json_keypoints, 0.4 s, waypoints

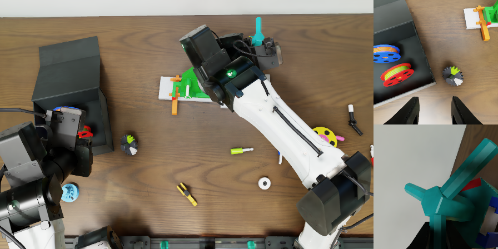R 456 -91 293, 76 -49 -44, -62 -32 -72, 13. L 234 277 260, 65 -10 -75, -16 -99 -1, 27. Camera 42 40 915, 33 2 -94, 0 -100 -2
{"right": {"points": [365.4, -32.9, 344.8, 466.4, -85.9, 304.2, 446.3, -96.4, 280.9]}, "left": {"points": [156.3, 289.4, 350.9, 230.6, 254.4, 260.3, 238.1, 300.4, 260.7]}}

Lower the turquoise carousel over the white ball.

{"right": {"points": [367.6, -34.7, 331.2, 464.0, -90.5, 285.3, 451.5, -96.8, 271.0]}, "left": {"points": [155.4, 288.9, 352.8, 229.6, 253.8, 262.1, 237.1, 300.2, 262.5]}}
